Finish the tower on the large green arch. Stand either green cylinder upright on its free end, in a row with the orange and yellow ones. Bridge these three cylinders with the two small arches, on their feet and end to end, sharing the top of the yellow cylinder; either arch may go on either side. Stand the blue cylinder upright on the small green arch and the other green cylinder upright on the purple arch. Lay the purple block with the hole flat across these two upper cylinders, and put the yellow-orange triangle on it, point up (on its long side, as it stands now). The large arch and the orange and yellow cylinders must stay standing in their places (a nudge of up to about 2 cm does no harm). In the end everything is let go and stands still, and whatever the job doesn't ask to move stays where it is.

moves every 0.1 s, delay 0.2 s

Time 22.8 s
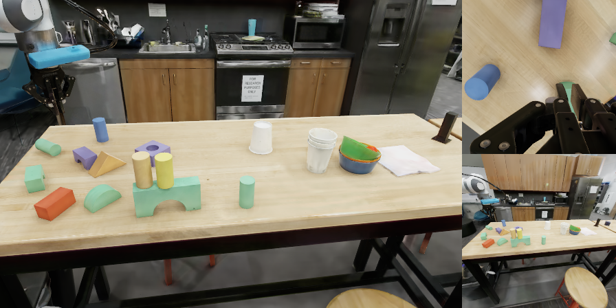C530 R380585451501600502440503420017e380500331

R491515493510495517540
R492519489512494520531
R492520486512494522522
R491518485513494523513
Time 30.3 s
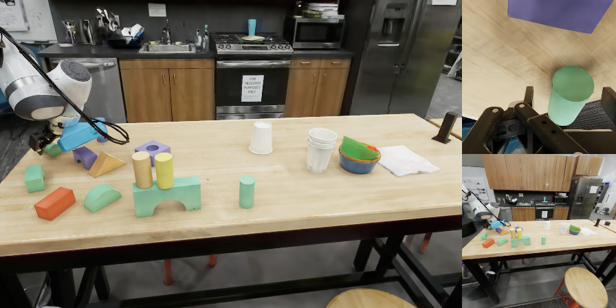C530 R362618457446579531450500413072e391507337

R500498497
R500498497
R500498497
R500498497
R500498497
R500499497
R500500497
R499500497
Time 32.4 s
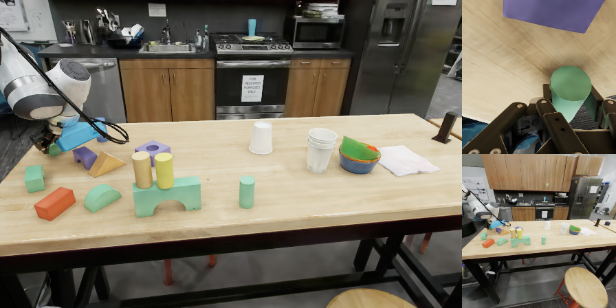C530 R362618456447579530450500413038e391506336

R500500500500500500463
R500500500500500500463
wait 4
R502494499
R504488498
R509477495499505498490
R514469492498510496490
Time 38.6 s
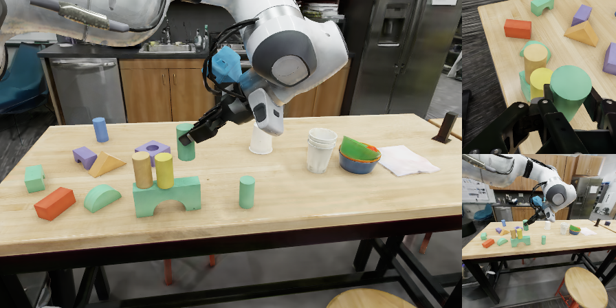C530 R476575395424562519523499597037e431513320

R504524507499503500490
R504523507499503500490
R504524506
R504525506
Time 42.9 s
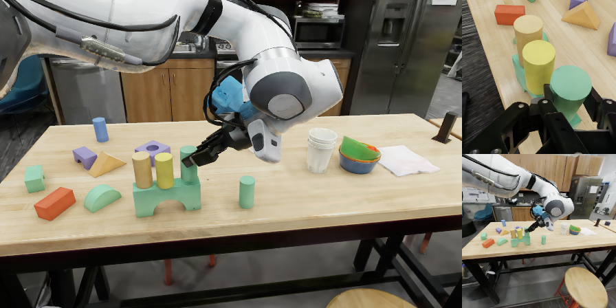C530 R477588396424561521528501596037e433517322

R502508501
R502507501
R502507501
R502507501
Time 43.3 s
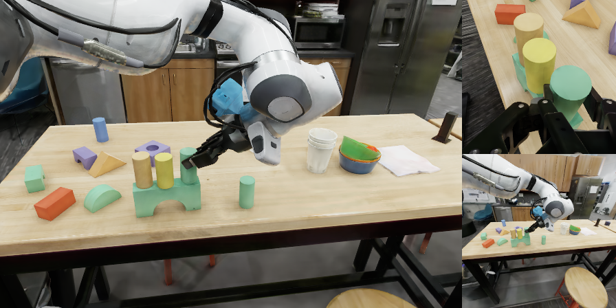C530 R477589396424561521528502596037e433517322

R502507501
R502506502
R501504502
R501501502
hold
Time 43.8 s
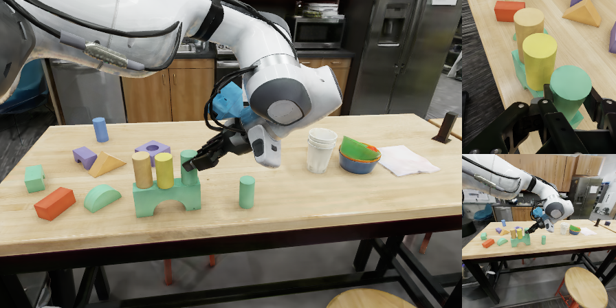C530 R477591396424561521527501596037e433518322

hold
R500500501500501499540
R500500501500501499540
R500500501500501499540
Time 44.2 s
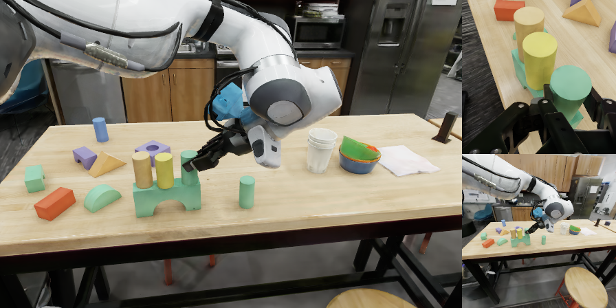C530 R477591396424561521527501596037e433518322

R498498500500500500540
R497497499500500500533
R498497499500500500524
R498497499500500500514
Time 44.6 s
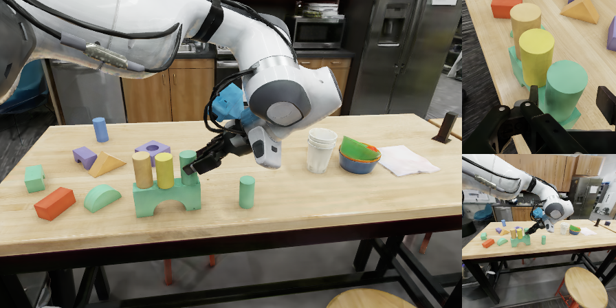C530 R478592396425562522528500596068e433517322

R498497499500500500505
R498498499
hold
hold
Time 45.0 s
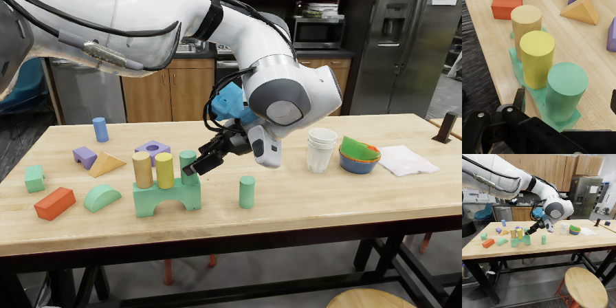C530 R478591396425562522528500596087e433517322

hold
hold
hold
hold
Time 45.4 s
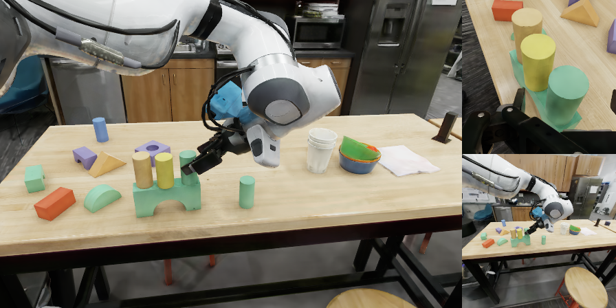C530 R477591396424562522528500596087e432516322

R505497497
R508493494
R513483492499500499500
R518474491499500498500
R509463494498501496500
R498456498497502495500
R481459504495504494500
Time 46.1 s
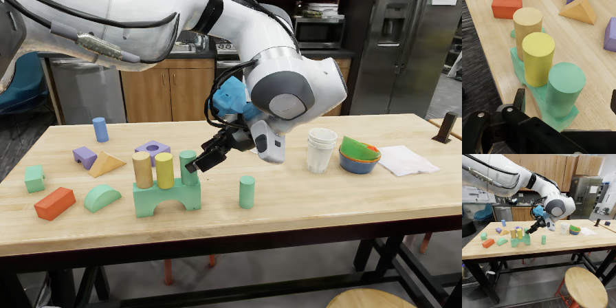C530 R480587395427564523529498596087e432515321

R468465509494505494500
R459477513494506493500
R455485514494506492500
R453491513494507492500
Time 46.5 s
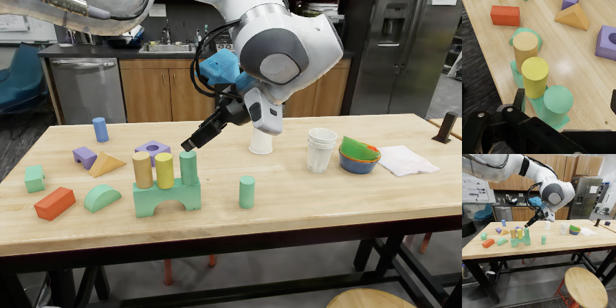C530 R477576397432569523531498595087e426507319

R454494513495508491500
R455496512495508491500
R455497512495509491500
R456499512494509491500
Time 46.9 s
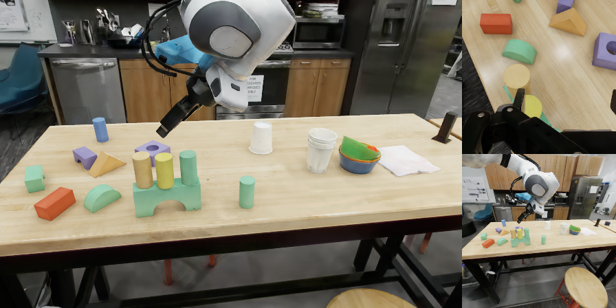C530 R464573404441577523535499594087e413497316

R456501513494509490500
R457503514494509490484
R457504516494509490484
R458505517494509490487
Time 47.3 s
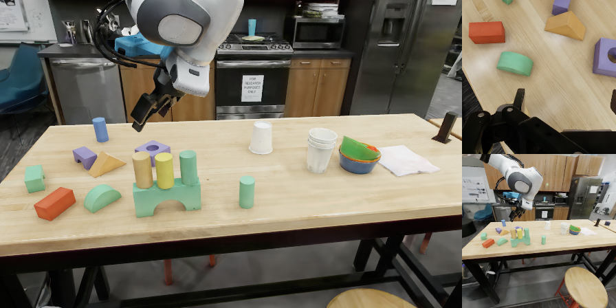C530 R451573409451584522541499591086e403489311

R459506517494509490500
R461508518493510490500
R462509519493510490500
R464510520493510490500
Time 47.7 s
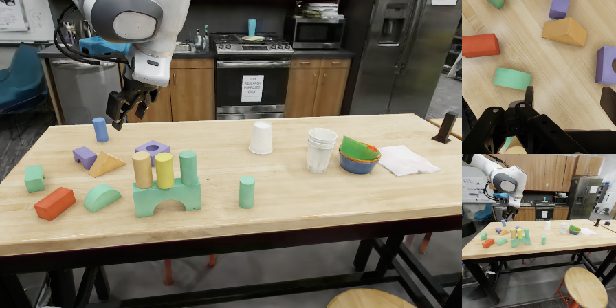C530 R438576414462590520546500589071e396486307

R465511521494509490500
R466513522494509490500
R467514523493509490500
R468516524493510491500
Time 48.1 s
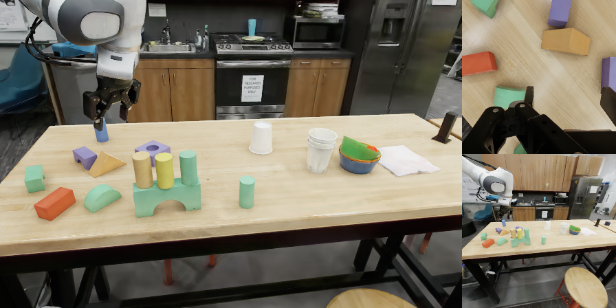C530 R426580420474595516552500585071e391485307

R470519526493510491500
R472523528493509491500
R474525530493509491500
R475525533494509492500
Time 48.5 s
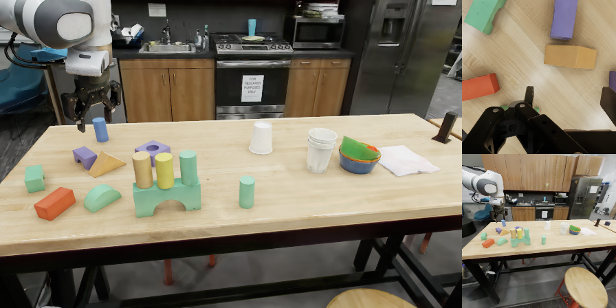C530 R414585425484598511557500582071e388485309

R476525535494509492500
R480525534494508493500
R482525533495507494500
R486523530495507495500
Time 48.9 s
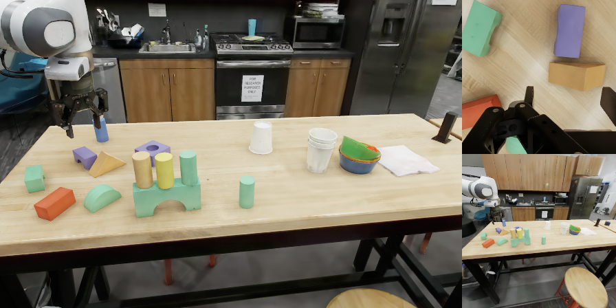C530 R404592430493600506561500579071e384488315

R489521528496506495500
R491518525496505496500
R492516523497505497500
R496512519497504498500
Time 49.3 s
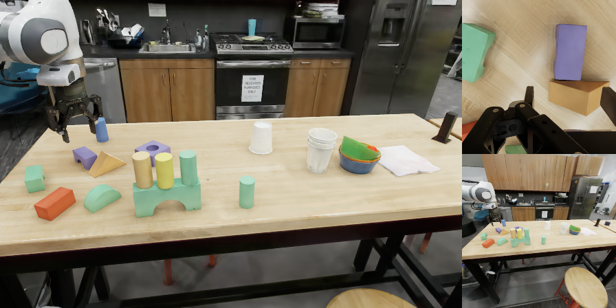C530 R398598435498600502564500577071e381493322

R497510516498504499500
R498509515498504499500
R498508513498504500500
R497509513498503500500
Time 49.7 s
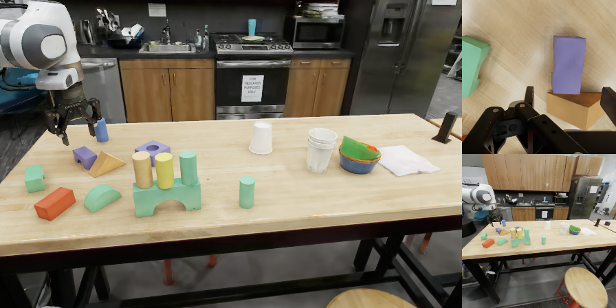C530 R396602438500600501565499576071e380496326

R496510513499503500500
R497509512499503500500
R497509513499503500500
R498510513499504500500
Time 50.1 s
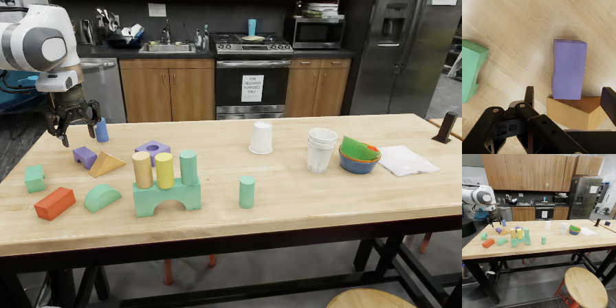C530 R395604439500600501565500576071e379497327

R499508513500504500500
R500507513500504500500
R500505512500503500500
R500503512500503500500
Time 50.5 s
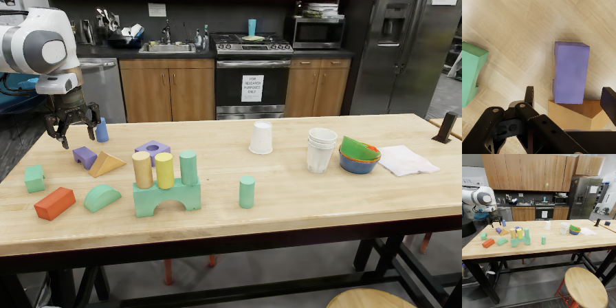C530 R395605439500600500565500576071e379497328

R500503511500503500500
R500503511500503500500
R500503510
R500503507
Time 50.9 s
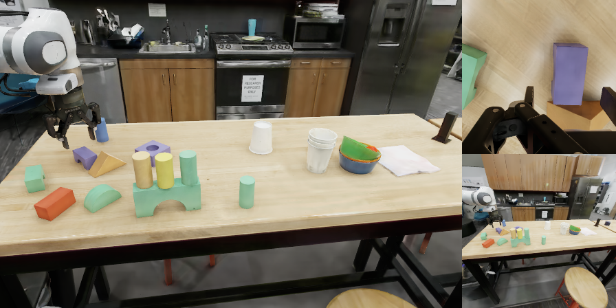C530 R395606440501600500565499576071e379498329

R500502504
hold
R500498498
R500498497
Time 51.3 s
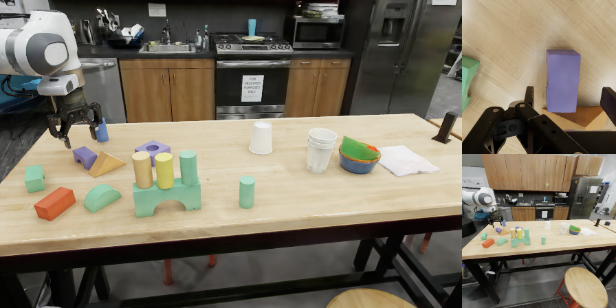C530 R394607443501600501567498574071e378500331

R500498496
R499498496
R498498497
R498498497
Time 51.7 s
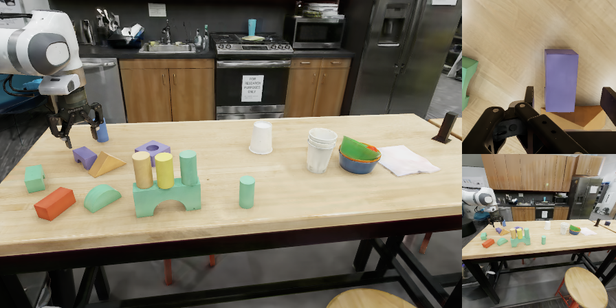C530 R395607443501600500567499574071e379500331

R498498498
R499498498
R499498498
R500498498
R500499498
hold
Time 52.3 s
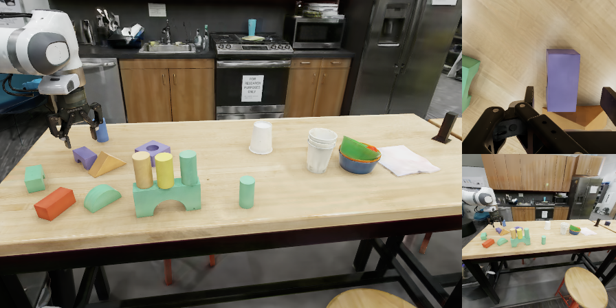C530 R395607443501600500567500574071e379500331

R500501498
R500501498
R500501498
hold
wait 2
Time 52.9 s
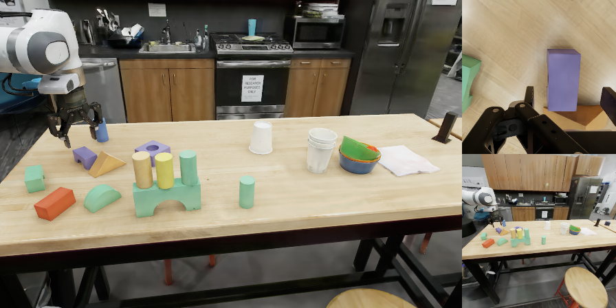C530 R394606443500600500567500574071e379500331

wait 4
R500503501
R500506501
R501510502
R501514503
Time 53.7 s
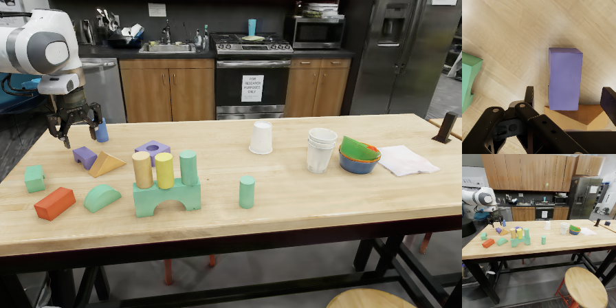C530 R394607442500600500567500574071e379500330

R501518504
R501522506
R501519507
R501519508
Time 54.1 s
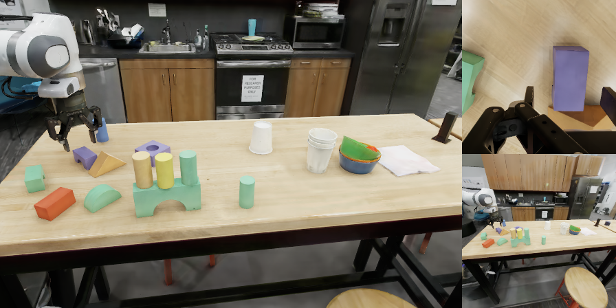C530 R394609441500600499567501574071e379500331

R501517509
R501515509
R501515509
R501516509
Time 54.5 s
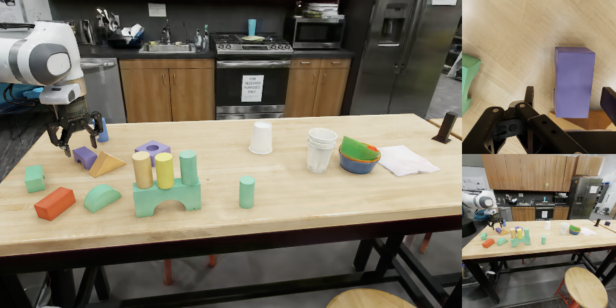C530 R394613440500600499567501574071e379501332

R501514509
R501514509
R501514509
R501512508
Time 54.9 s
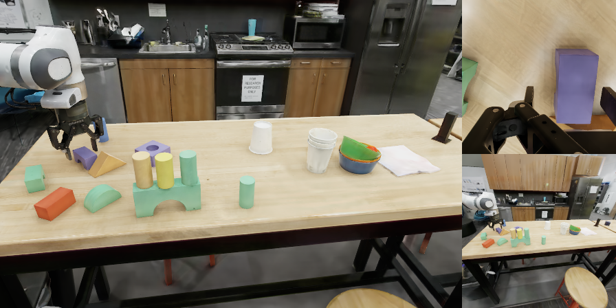C530 R394615440500600499567501574071e379502333

R501510508
R501508508
R501507508
R501507509
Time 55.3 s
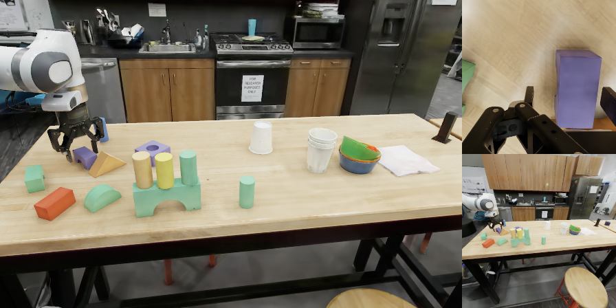C530 R394617440500600499567501574071e378502333

R501506507
R501505506
R501502505
R501500504
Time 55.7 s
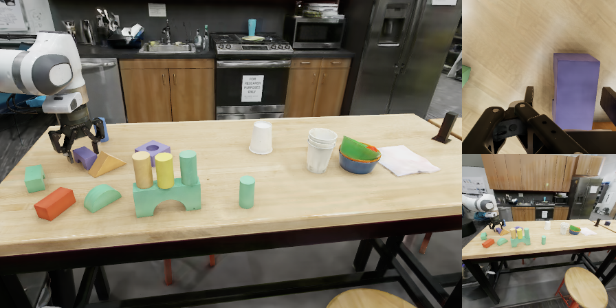C530 R394618441500600500567500574071e378503334

R501498503
R500498502
hold
hold
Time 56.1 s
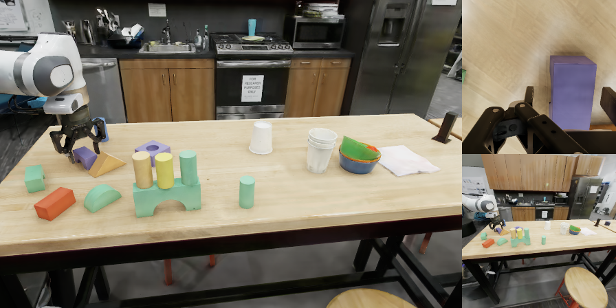C530 R395619443501600501567499574071e378504334

hold
hold
hold
hold
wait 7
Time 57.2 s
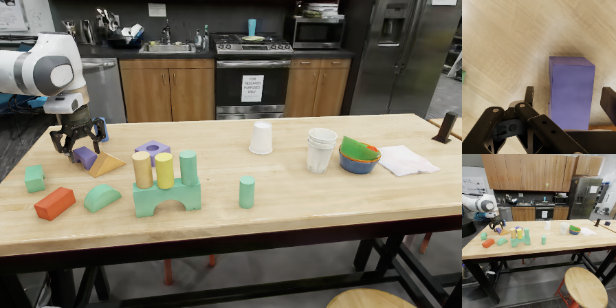C530 R394619443500600500567499574071e378504335

hold
R501500500500499500460
R501500500500499500460
R501500500500499500460
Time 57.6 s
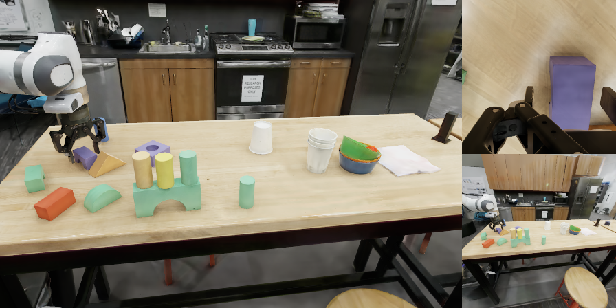C530 R394619443500600500567500574070e378504335

R500500500500500500460
R500500500500500500460
R500500500500500500461
R500500499500500500463
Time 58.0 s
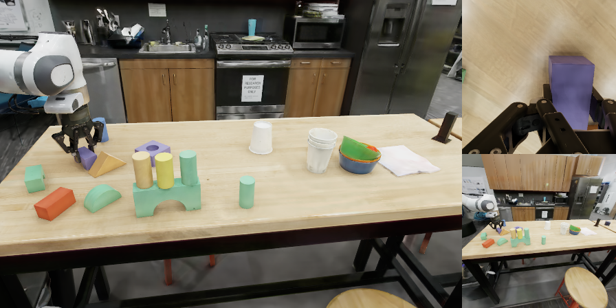C530 R395619443500600500566500575038e379504335

R500500499500500500463
R500500499500500500463
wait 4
R498495502
R496489504
R495477507500497500490
R493467509500495500490
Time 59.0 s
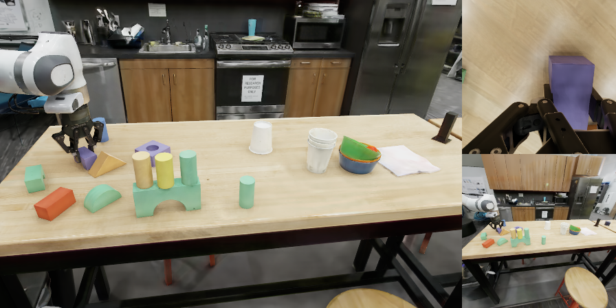C530 R395618443500600500566500575037e379504335

R498453506500491500490
R504442503500487500490
R517440493500484499490
R528441485500482498490
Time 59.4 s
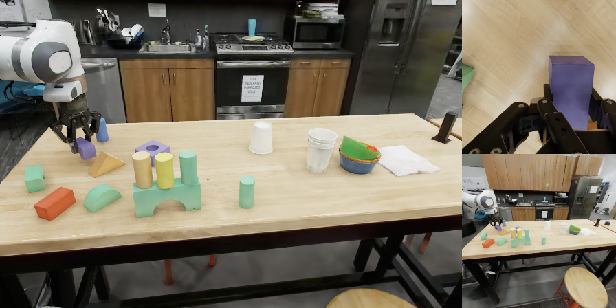C530 R393610445499600500562501579037e379502333

R535451478500482498490
R536459474500482498490
R535468471500482498490
R534474468499482498490
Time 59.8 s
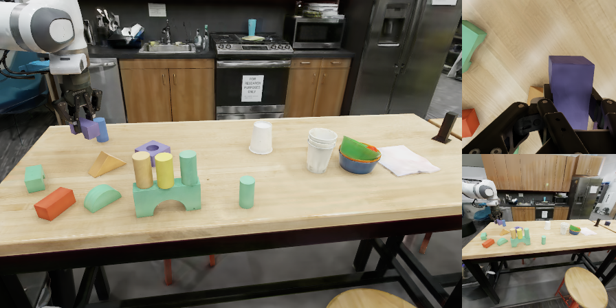C530 R400593443498600500547500588037e382497328

R533478466499482498490
R533479465499482498490
R534481464500483498490
R534482463500483498490
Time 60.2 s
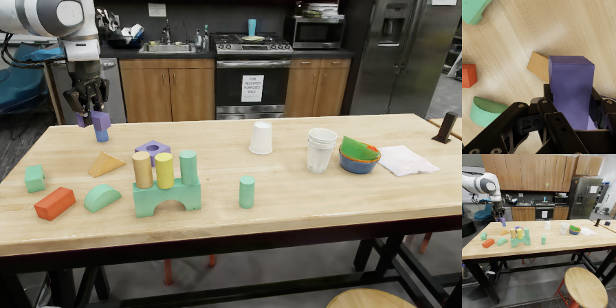C530 R410585437498600500530500595037e385493322

R535483462500483498490
R535484461500483498490
R535485461500483498490
R535486461499483498490
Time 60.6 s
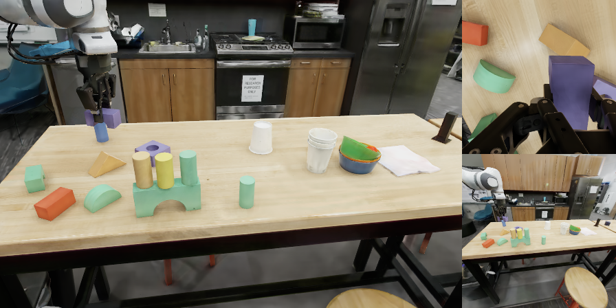C530 R420579428498600500513500599037e388489316

R535488460499484498490
R534489460499485498490
R534490460500486498490
R534491460500486498490
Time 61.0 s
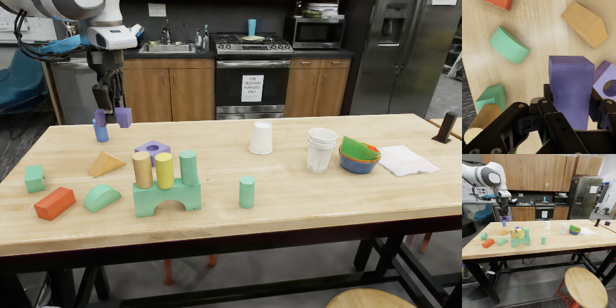C530 R431575419498600500496500600037e390486310

R533492459500487498490
R532493459500488498490
R529495460499491498490
R527497462499494498490
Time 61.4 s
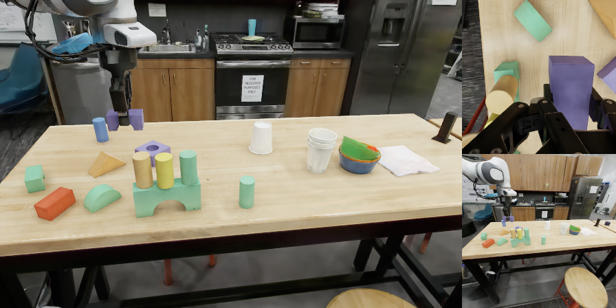C530 R441573410498600500482499598037e392484304

R523498466499497498490
R520500469
R516501472
R514502475
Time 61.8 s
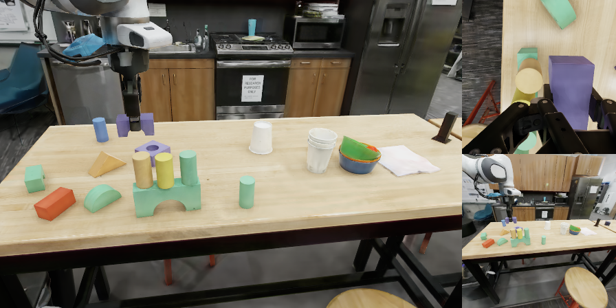C530 R449572401497600500476500597037e392482299

R510502481
R509503483
R508504485
R508504487
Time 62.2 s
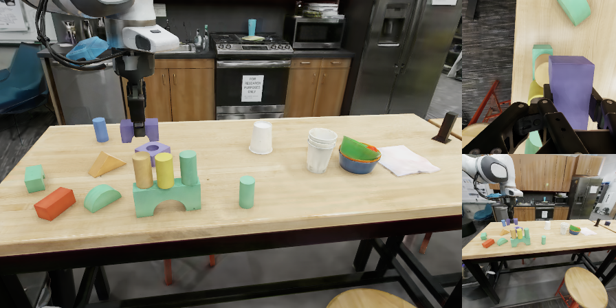C530 R452572395497600499476500597037e393481296

R508505488501500497490
R508506489501500497490
R508506491502500497490
R507507493502500496490
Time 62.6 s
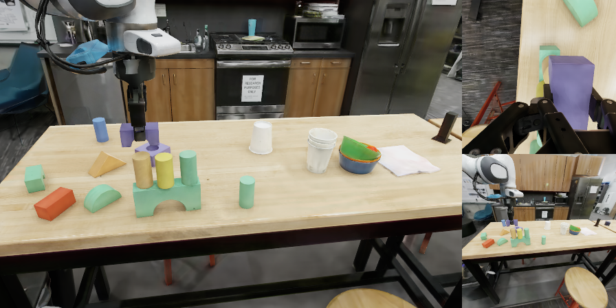C530 R453573393496600498476501597037e393481295

R507508494502500496490
R506506495502499496490
R506504496502499496490
R507501497502500496490
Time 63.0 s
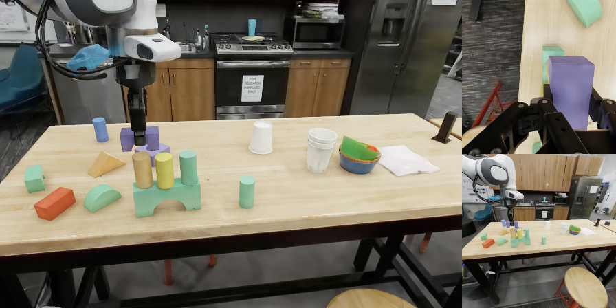C530 R453575391496600498476501597037e393481295

R507500497502500496490
R507500497502500496490
R507500497502500497490
R504500497
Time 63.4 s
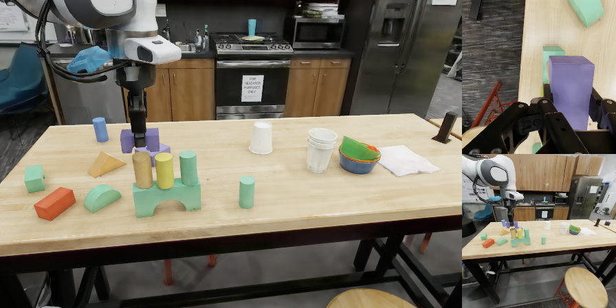C530 R454576391497600498475501597037e393481294

R502500498
hold
hold
hold
